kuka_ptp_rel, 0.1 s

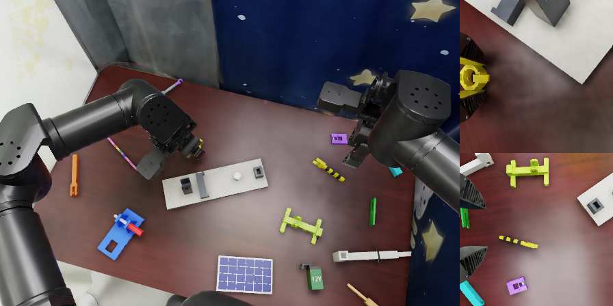R joints -115 -34 110 -90 -31 57 81, 506 -181 196, -11 3 -99, 99 -11 -11, 45. L joints -92 45 -100 -87 -61 -61 -32, 486 209 15, 20 -9 -97, 45 89 1, 31. Camera 148 14 969, 35 9 -93, 26 -97 0

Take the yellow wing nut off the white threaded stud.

R: GRIP(45.2)
L: PTP_REL {A1 -0.01, A2 0.03, A3 0.00, A4 -0.07, A5 0.02, A6 0.05, A7 0.00}
L: GRIP(0.0)
